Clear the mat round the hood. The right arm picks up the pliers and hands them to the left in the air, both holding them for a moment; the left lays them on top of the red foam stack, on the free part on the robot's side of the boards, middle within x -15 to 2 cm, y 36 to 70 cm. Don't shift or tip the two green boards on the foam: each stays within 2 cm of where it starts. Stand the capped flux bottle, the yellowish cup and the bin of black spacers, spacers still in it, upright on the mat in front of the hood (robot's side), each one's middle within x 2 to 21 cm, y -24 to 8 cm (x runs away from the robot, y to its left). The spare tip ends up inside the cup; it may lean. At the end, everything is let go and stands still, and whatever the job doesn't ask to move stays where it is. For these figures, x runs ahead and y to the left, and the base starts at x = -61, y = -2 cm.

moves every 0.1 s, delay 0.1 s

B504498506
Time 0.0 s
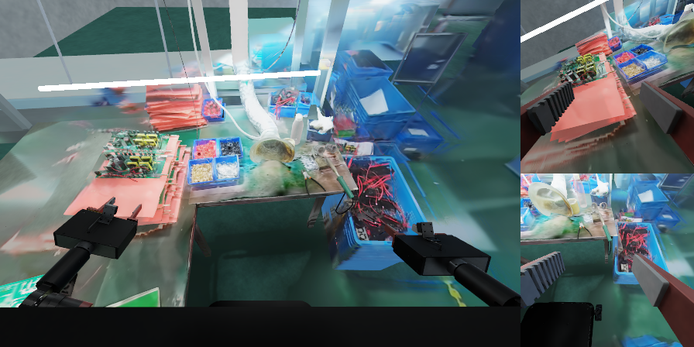C551 R600639318498561579600502501070e611623196 L402639338501537593594530487070e392626199 E500550

R500503499 B509495506
R500503498 B513493506
R500501499 B516491507
B517491508
B517491508
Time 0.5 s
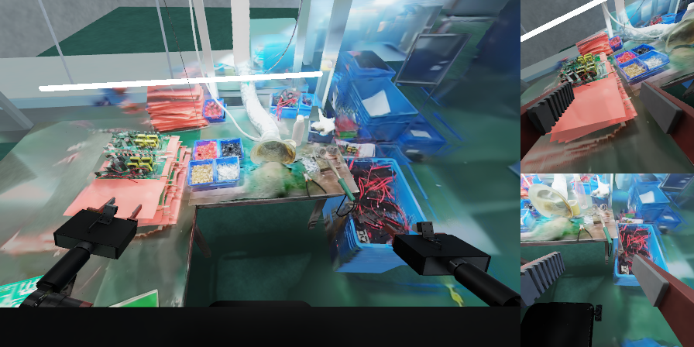C550 R599638318498561579600503501070e610621194 L401638337501537593594530487070e391624199 E500550

B517491508
B517491508
B517491508
B517491508
B517491508
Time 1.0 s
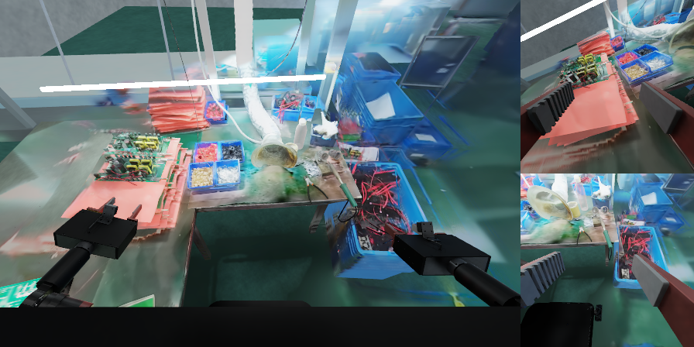C550 R595635317497561579600503501070e606618194 L397635336501537593594530487070e388622197 E500550

B517491508
B517491507
B517491507
B517491507
B517491508
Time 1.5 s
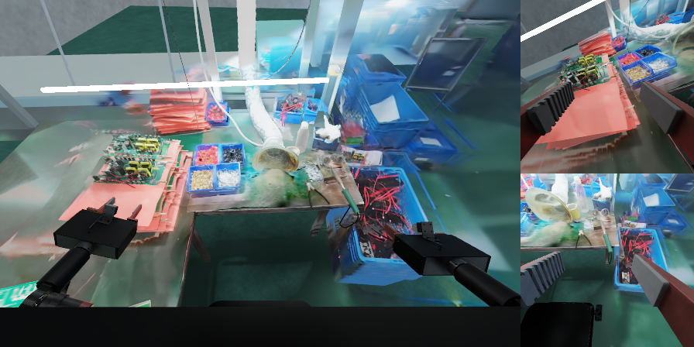C550 R600637315497561579600503501070e610621192 L401637334501537593594530487070e392624195 E500550

B517491508
B517491508
B517490508
B517490508
B517490508
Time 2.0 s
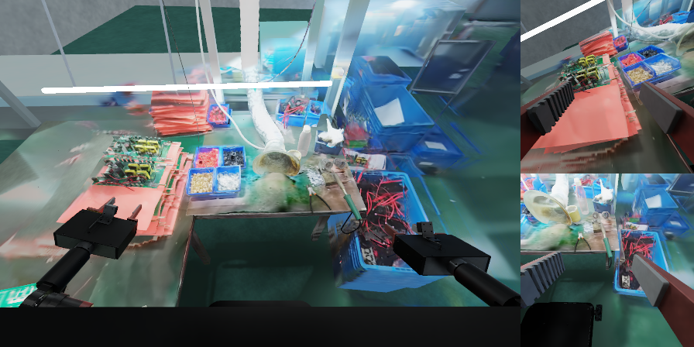C551 R598639320497561579600503502070e609623197 L399639338500537593595530488070e391626199 E500550

B517491508
B517491508
B517491508
B517491508
B517491508
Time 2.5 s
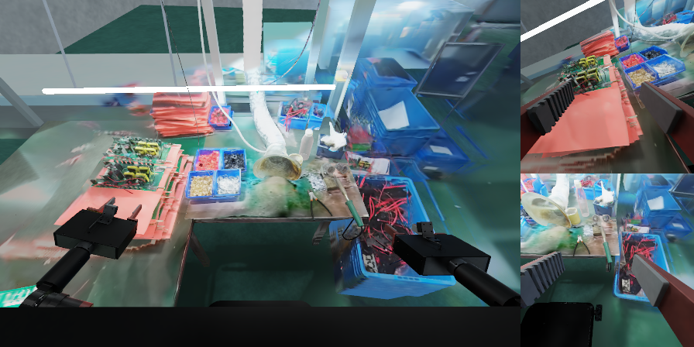C550 R599637320498561579600503501070e609620197 L401637341501537593594530486070e391624202 E500550

B516491508
B516491507
B516491507
B517491508
B517491508
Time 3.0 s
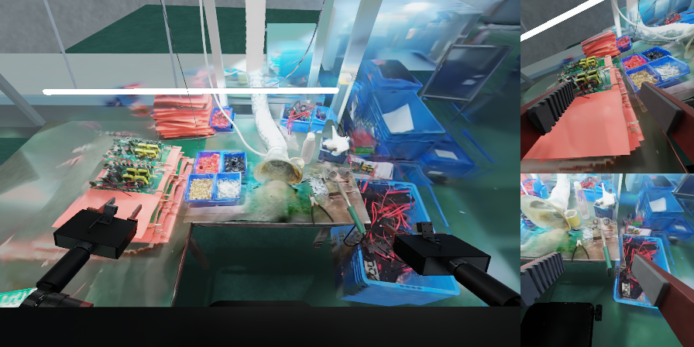C551 R599638315498561579600503501070e609622192 L400638335501537593594530487070e390625196 E500550

B517491508
B517491508
B517491508
B517490508
B517490508
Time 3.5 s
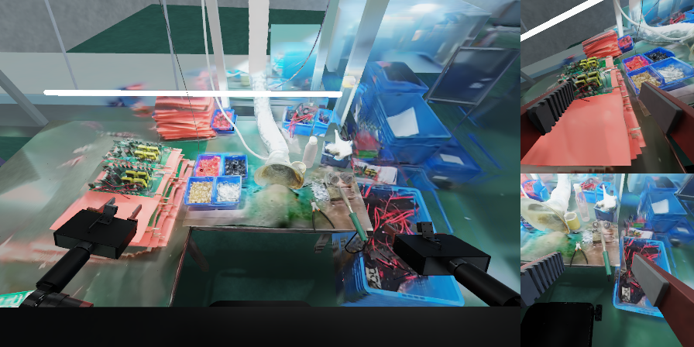C550 R597639317498561579600503501070e607622194 L399639338501537593594530486070e389625199 E500550

B517490508
B517491508
B517491507
B517491507
B516491508
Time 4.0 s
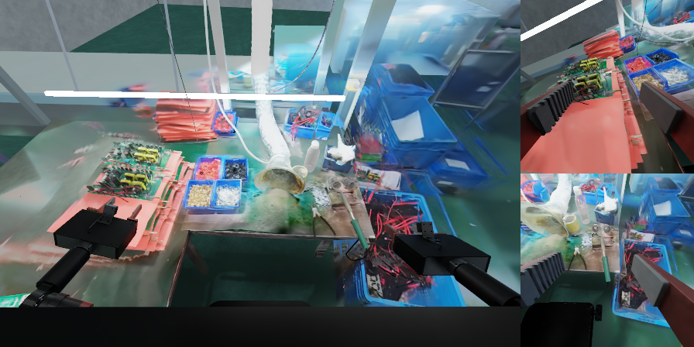C551 R593641315498561579600503500070e602624191 L394641336502537593594530486070e384627197 E500550

B516491508
B516491508
B517491508
B517491508
B517491507
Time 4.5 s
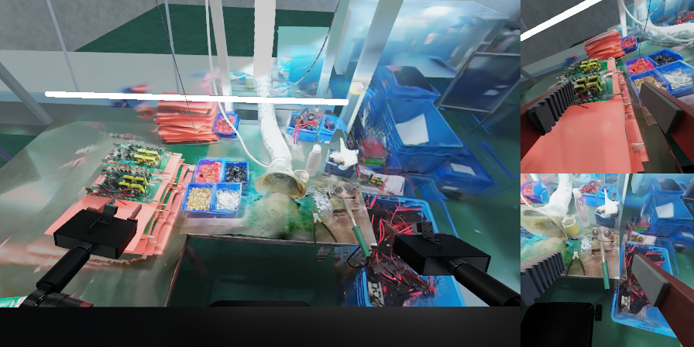C550 R593637315497561579600503502070e604620192 L394637334501537593595530487070e386623195 E500550

B517491508
B517490508
B517490508
B517490508
B517491508
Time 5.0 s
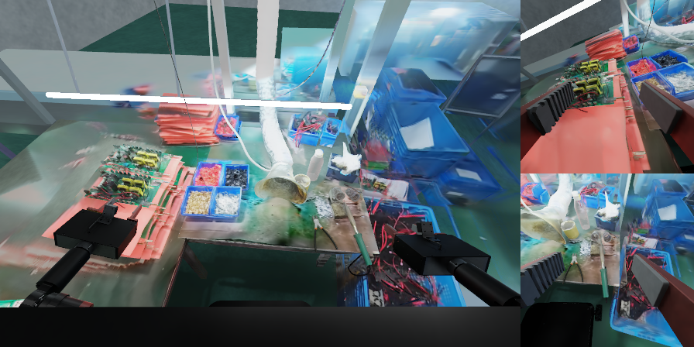C551 R597641313497561579600503501070e607625189 L398641332501537593594530487070e389628193 E500550

B512493505
B508495503
hold
hold
hold
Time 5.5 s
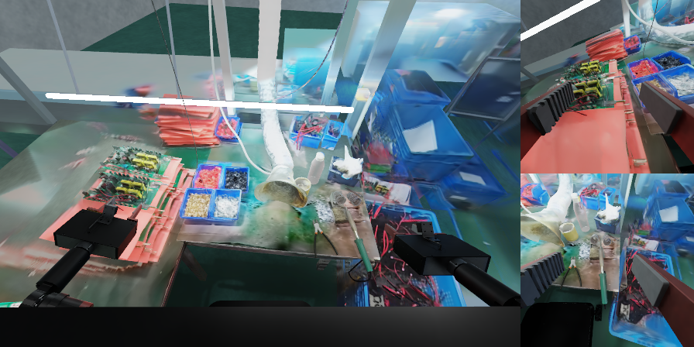C550 R597637317497561579600503501070e608620194 L398636336501537593594530487070e389623197 E500550

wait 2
R497504502499500501500e499501502
R491516507498500503500e498506509
R481531514496499505500e497511517
R471543518493498506500e496516527
R461550522491497506500e495519536
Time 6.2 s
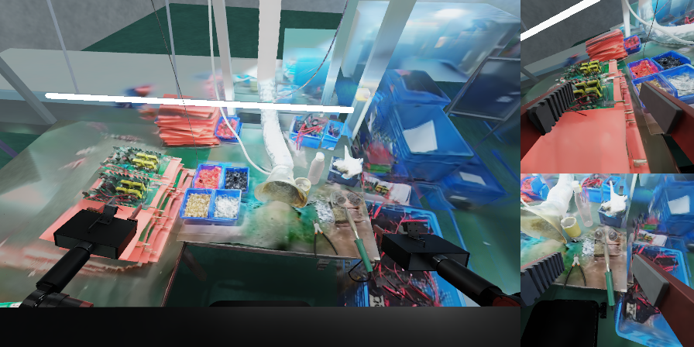C550 R591647321493565576600508502070e607623200 L398636336501537593594530487070e389623197 E500550

R454555523490495504500e495519542
R451557522490494501500e495517545
R452555520491493498500e495514546
R459551518492492494500e495511545
R469544515493493492500e496508542
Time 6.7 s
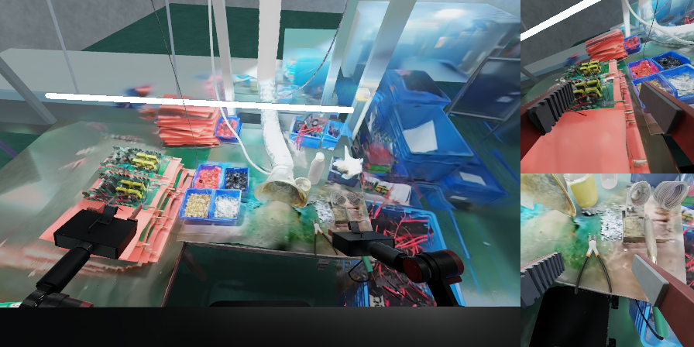C550 R567677331485578561599511510070e605632221 L398636336501537593595530487070e389623197 E500550

R479536513495494492500e497505537
R487525511497496493500e498502528
R494514506498498495500e499501517
R498504503e500500506
hold
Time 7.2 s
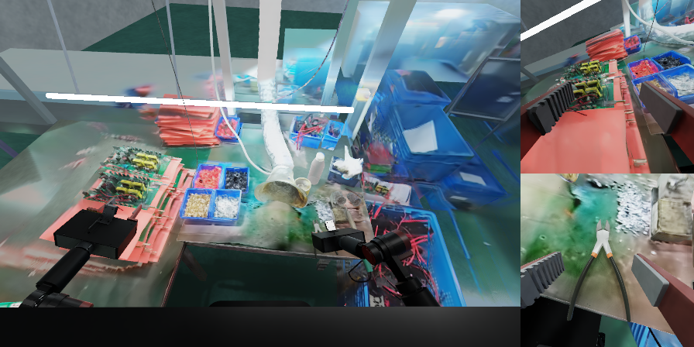C550 R559691337490584554598501517070e603634236 L398636336501537593595530487070e389623197 E500550

hold
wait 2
R500506501
R500511502
R500512503500501500500
R500511504
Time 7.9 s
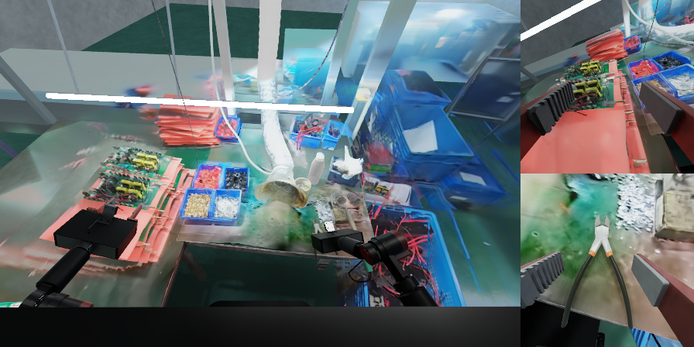C550 R559695337490584554599501517070e603634236 L398636336501537593595530487070e389623197 E500550

R500507502
R500506502
R499508503
R499505503
R499503502
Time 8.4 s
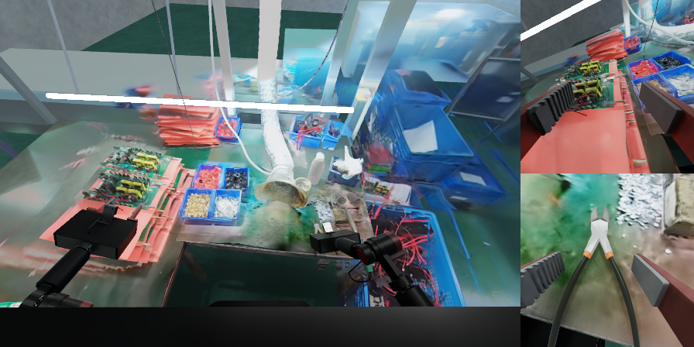C550 R559699339491584554599501516070e602634237 L398636336501537593595530487070e389623197 E500550

R500504502
R500503501501501500460
R499500500501501500460
R500500500500500500460
R500500500500500500460
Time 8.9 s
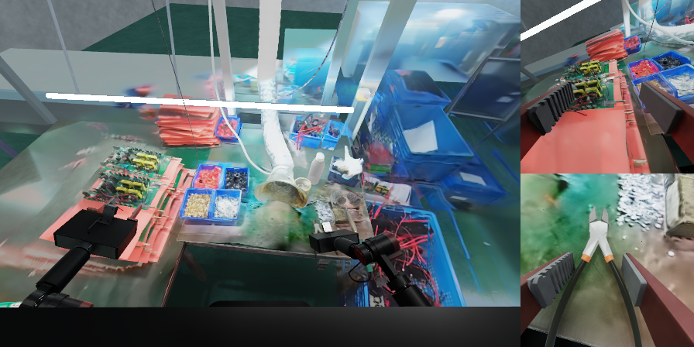C550 R559700340491583555599500516043e601634238 L398636336501537593595530487070e389623197 E500550

R500500500500500500464
R500500500500500500466
R500500500500500500466
R500500500500500500466
R500495498
R500490496
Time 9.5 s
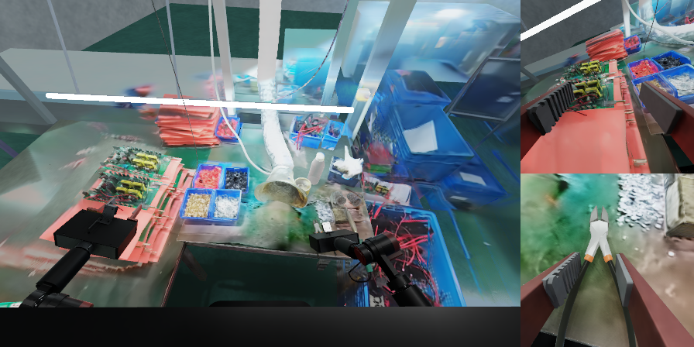C550 R558700339491583554599500516035e602634237 L398636336501537593595530487070e389623197 E500550

R501489496
R501489496
R501490495
R501489495
R501494498
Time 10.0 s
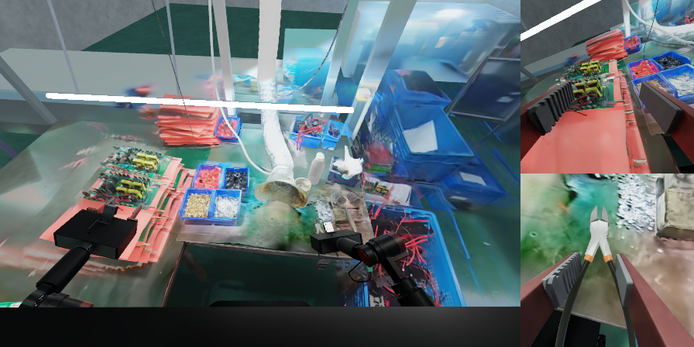C550 R558694337491583554599500516035e602634236 L398636336501537593595530487070e389623197 E500550

hold
hold
hold
R487491503501496500490e499500506
R454469508503485500490e495500521
R417442509507471500490e490499539
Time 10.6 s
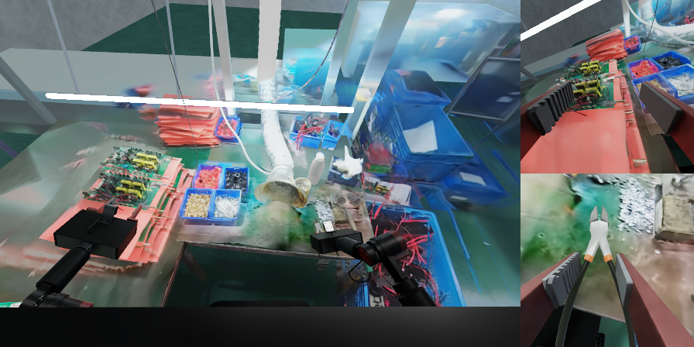C550 R551688337486583554597499525035e601634241 L399636336501537593594530487070e389623197 E500550

R395422499511460498490e487496552
R393417480514453493490e485491560
R408427463517451488490e485485561
R431443453517454486490e487482556
R458463456514464486490e489482543
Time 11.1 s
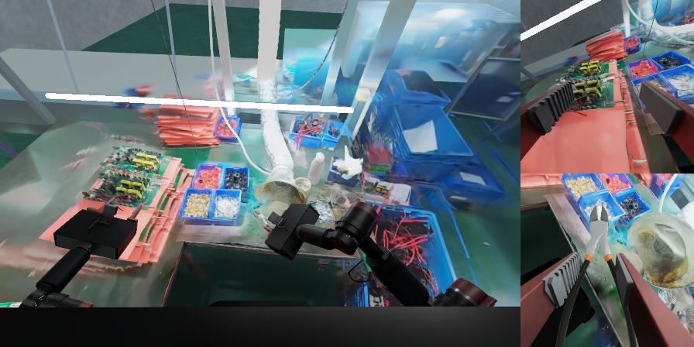C550 R501650323454575548544472586035e595630265 L398636336501537593595530487070e389623197 E500550

R479481472509478491490e493488526
R493494490503492497490e498495510
hold
hold
hold
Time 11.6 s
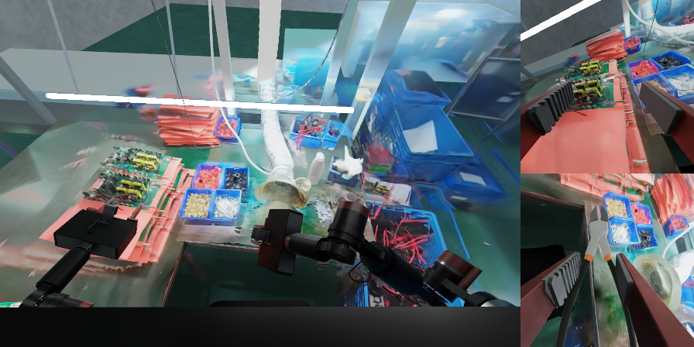C550 R496646316451575544524463590035e592626275 L398636336501537593595530487070e389624198 E500550

hold
L503501501e500501503
L511504506498502499500e501505510
L522507511496505498500e502511521
L535508515494508497500e504515530
L549508517492512497500e505517539
L562506516492516498500e505517547
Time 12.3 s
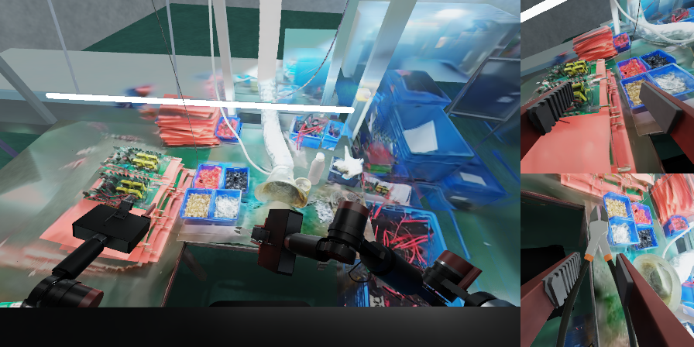C550 R496646316451575544524463590035e592626275 L413641341513546588593525473070e391629210 E500550

L574502511492521500500e506515553
L581497503492526503500e507512558
L586492494493531506500e507507563
L583488484495535509500e508502565
L573487474498537512500e508497563
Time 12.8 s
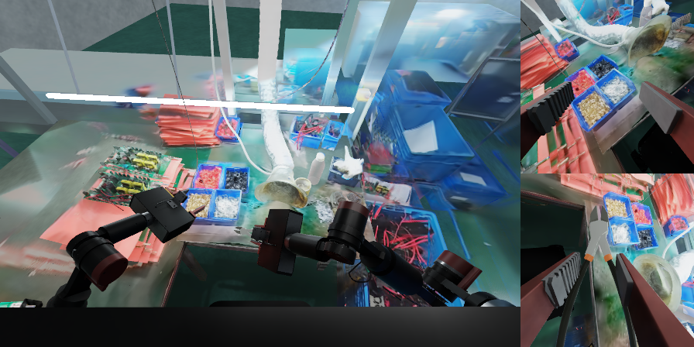C550 R496646316451575544524463590035e592626275 L452640342545559567569524432070e394634237 E500550

L560490466500537515500e507492559
L547491463502536517500e507488557
L532493463503534518500e507485552
L518495468503530517500e506484544
L508497474504525515500e505485535
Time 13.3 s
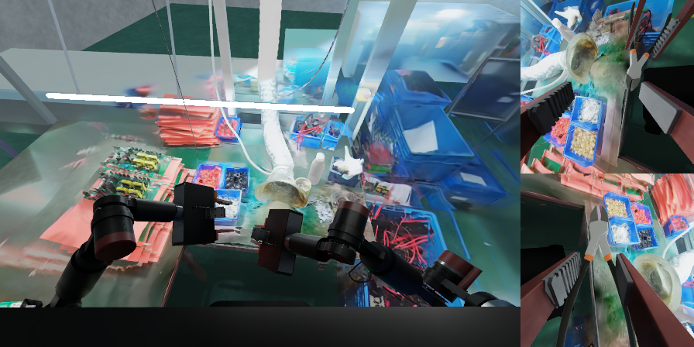C550 R496646316451575544524463590035e592626275 L479636323558575531503535407070e397629265 E500550

L502499482504518511500e503489523
L500500490502510507500e502493513
L500499497500504502500e501497506
hold
hold
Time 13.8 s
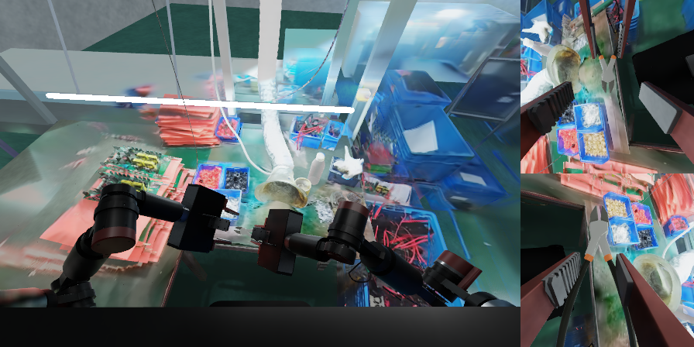C550 R496646316451575544524463590035e592626275 L480636316553582520476537410070e399625275 E500550

hold
hold
L503505501500500500493
L505509502500499500493
L503505502
L503505501500500500493e510506490
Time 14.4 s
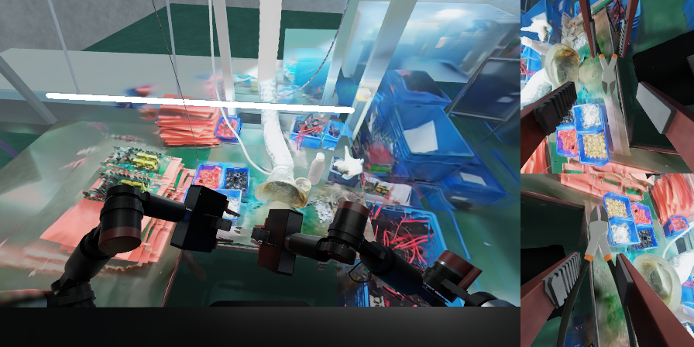C550 R496646316451575544524463590035e592626275 L481638317553582520477537410064e399625275 E500550

L504507502500500500493e512507488
L504507501
L504506501500499500492
L503505501500499500493
L503505501
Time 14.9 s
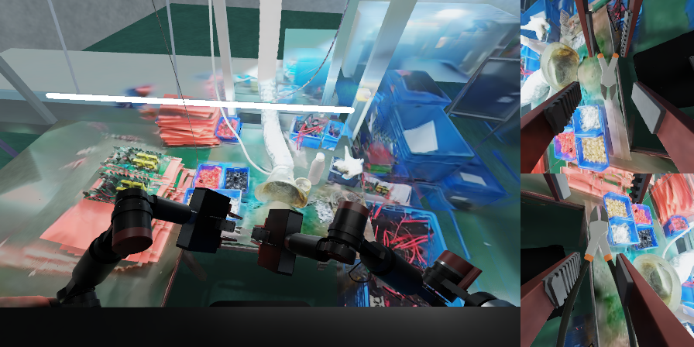C550 R496646316451575544524463590035e592626275 L483641317553582521478537410052e403628271 E500550

L503505501e509504490
L501503501e511505490
L502503500500500500495
L502503501500500500495
L502503501
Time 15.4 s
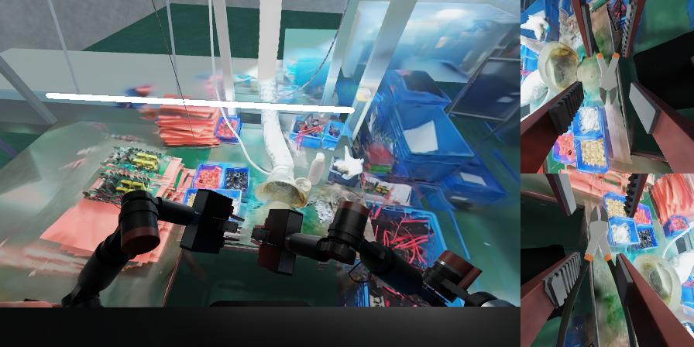C550 R496646316451575544524463590035e592626275 L484643318553582521477537410047e406629268 E500550

L502503501
L502503501e508503492
L501503500e509503491
L501502500
L501502501
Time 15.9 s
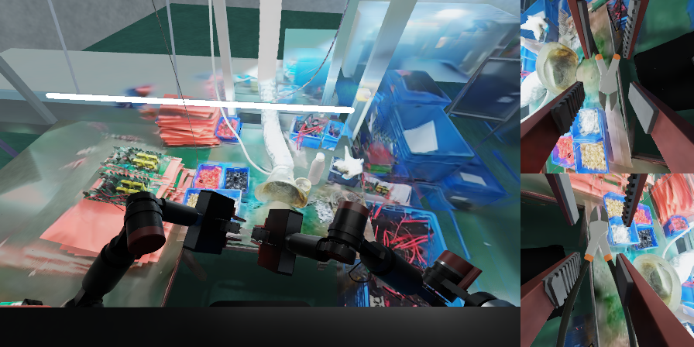C550 R496646316451575544524463590035e592626275 L485645318553582521477537410047e408630266 E500550

L502502501
L502503501
L502503501e506502493
L502502500e507502493
L502502500
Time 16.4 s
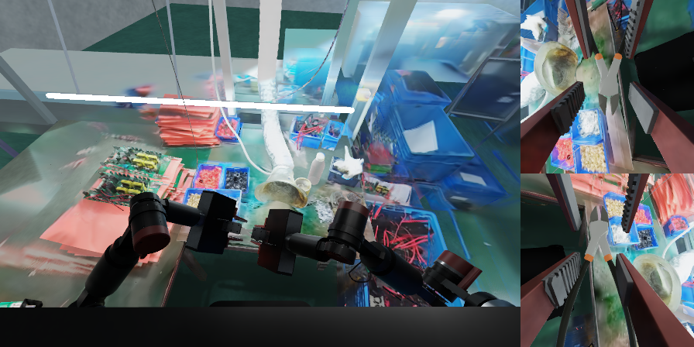C550 R496646316451575544524463590035e592626275 L487646319553582521478537410047e409630265 E500550

L501502501
L500501500500500500460
L500500500500500500460
L500500500500500500463
L500500500500500500475
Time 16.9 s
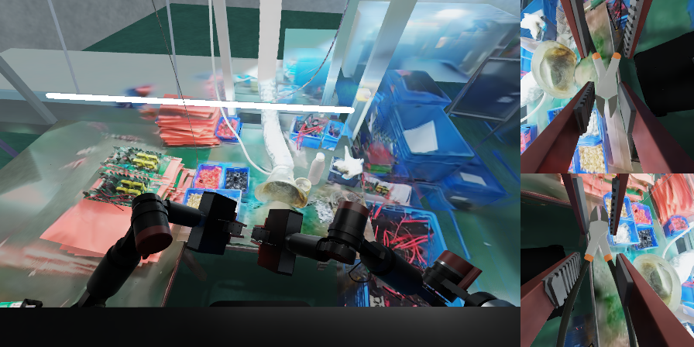C550 R496646316451575544524463590035e592626275 L487647319553582521477537410021e410630264 E500550

L500500500500500500479
L500500500500500500479
L500500500500500500479
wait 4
R500500500500500500528
R500500500500500500528
R500500500500500500523
R500500500500500500511
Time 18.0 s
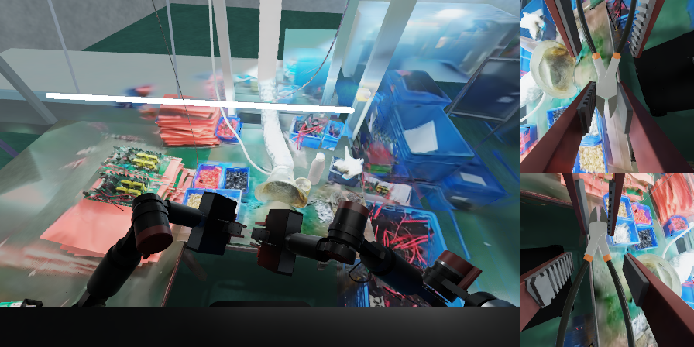C550 R496646316451575544524463590062e592626275 L487647318552583521477537410021e410630264 E500550

hold
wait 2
R503496498
R505492496
R505492495
R505492495
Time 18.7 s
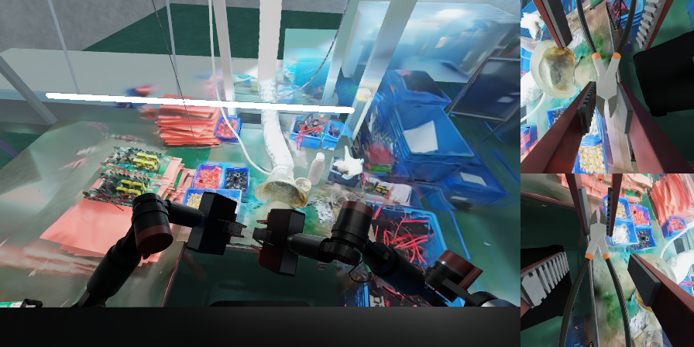C550 R497644315451575544524463590062e593626275 L487647318552583521477537410021e410630264 E500550

R506492495500500500506
R505492496500500500506
R505492496500500500505
R506492495
R504495497
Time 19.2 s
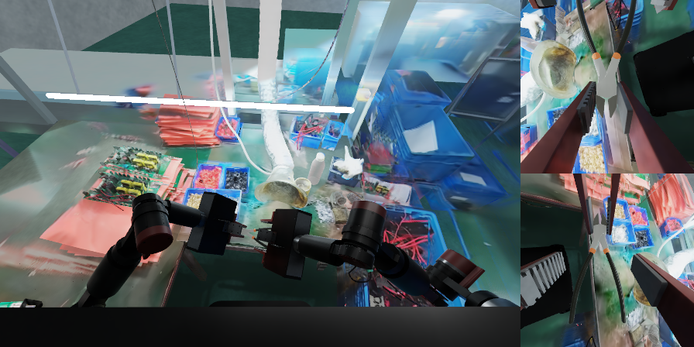C550 R500639312451575544523462590070e593625276 L487647318552583521477537410021e410630264 E500550

hold
hold
hold
L499500501500499500490e500500499
L495500504499495500490e500500498
L489501507498490501490e500501497
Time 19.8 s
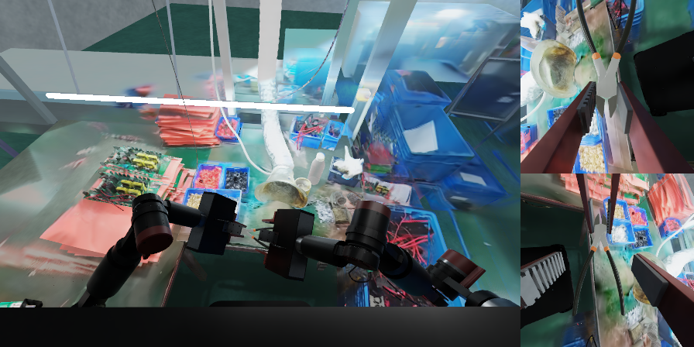C550 R500639312451575544523462590070e593625276 L486647319552583521479537409021e410630264 E500550

L482501510497486501490e500501496
L476501512496482501490e500501495
L471501514495477501490e500502495
L466502515495473501490e500502494
L461501514495470500490e500502492
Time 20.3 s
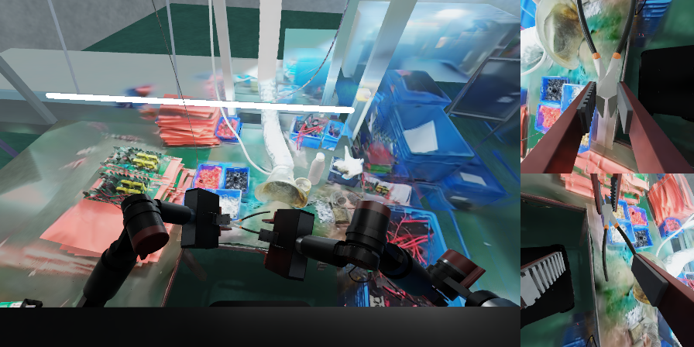C550 R500639312451575544523462590070e593625276 L474648325541586531510530405021e410631261 E500550

L457501512495468500490e500502492
L453501510495466499490e501502492
L450500507495463498490e501502491
L447499504496461498490e501502492
L446498501497460497490e500502491
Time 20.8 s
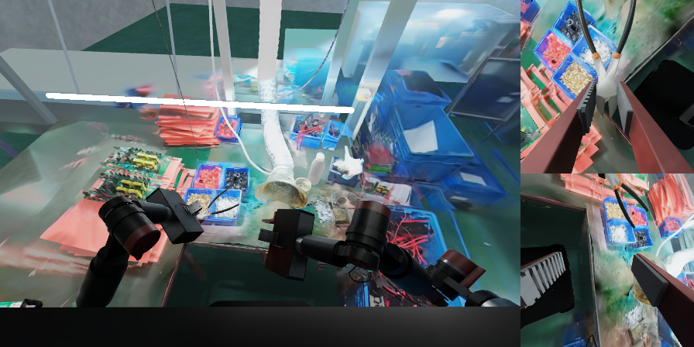C550 R500639312451575544523462590070e593625276 L446648331515589544573520435021e410633256 E500550

L445498496498460497490e500502491
L446497492499460497490e500502490
L448497488500460496490e500502490
L451497485501462496490e500502490
L455497482502464497490e500502491
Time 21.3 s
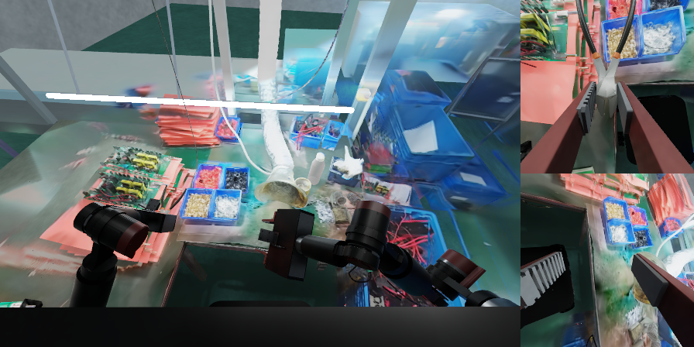C550 R500638312451575544523462590070e593625276 L418647326488589544599512504021e410633252 E500550

L458496480502465497490e500501492
L463497480503469497490e501501493
L469497481503473498490e500501493
L474497482502476498490e500501495
L480498485502481498490e500500496
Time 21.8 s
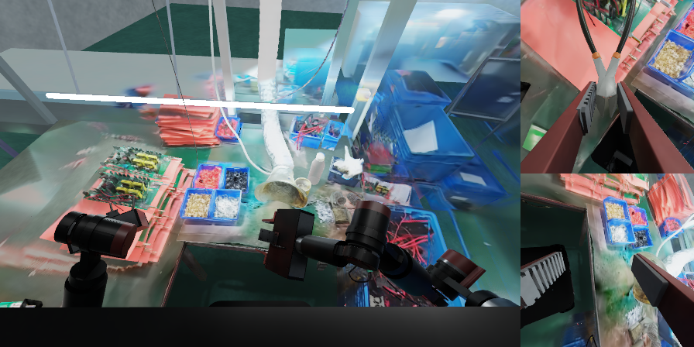C550 R500638312451575544523462590070e593625276 L399645315469588535582506557021e410634248 E500550

L486498489502486499490e500500496
L493499494501493500490e500500498
L497500498e500500498
hold
hold
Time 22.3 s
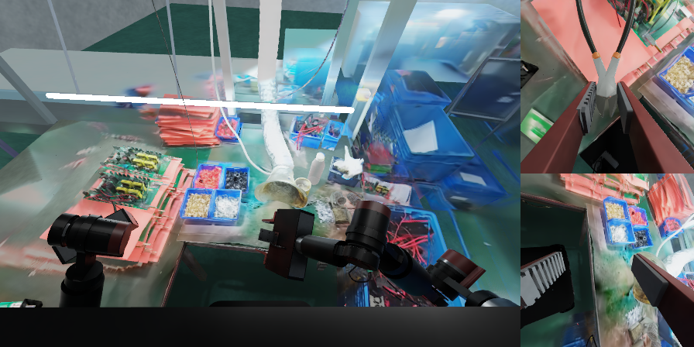C550 R500639312451575544523462590070e593625276 L395645313466588533574504567021e410634248 E500550

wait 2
L497501503501498500490e499500500
L488507512502492502490e495500501
L476515522503486504490e490499504
L466522527504482504490e486499506
L458529527504479502490e484498507
